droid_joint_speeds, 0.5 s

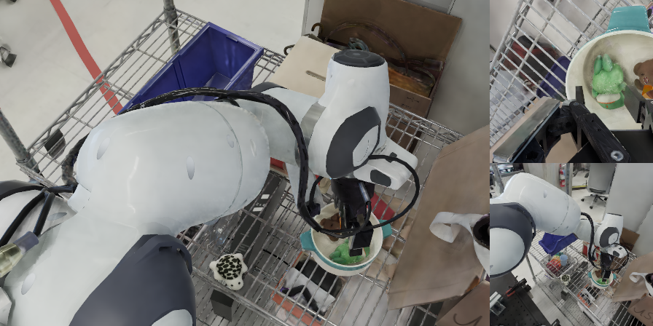R joints 6 62 -16 -69 -3 117 47, 693 -121 65, -22 -27 -94, 71 62 -34, 48. Camera 281 -184 907, 44 30 -85, 57 -82 0

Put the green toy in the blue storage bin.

[-0.02, 0.08, 0.00, 0.00, -0.01, 0.09, 0.01, 0.47]
